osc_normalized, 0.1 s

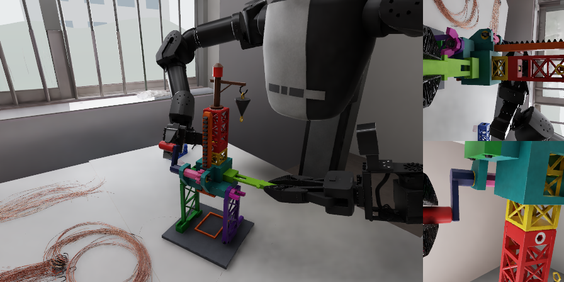R 455 -76 236, 59 77 22, -25 -9 96, 21. L 316 140 176, 36 -90 -24, -93 -37 -1, 18. Camera 712 435 479, -57 -73 -38, -79 61 1

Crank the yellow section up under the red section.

[0.046, 0.019, -0.004, 0.000, 0.000, 0.000, 0.88, 0.000, 0.000, 0.000, 0.000, 0.000, 0.000, 0.94]
